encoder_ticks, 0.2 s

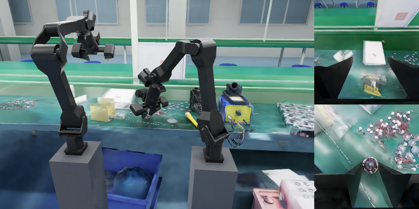R joints 44 104 58 -18 0 0, 289 25 16, 32 29 -90, 69 -73 1, 34. L joints 2 70 73 -45 0 1, 352 261 273, 74 3 -67, 3 -100 -1, 86. Camera -655 -105 462, 92 8 -38, 8 -100 0
2544,3232,2706,1840,2053,2051,34,2066,2848,2882,1538,2043,2055,86

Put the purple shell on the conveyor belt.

2544,3225,2712,1827,2053,2051,29,2066,2848,2882,1538,2043,2055,86
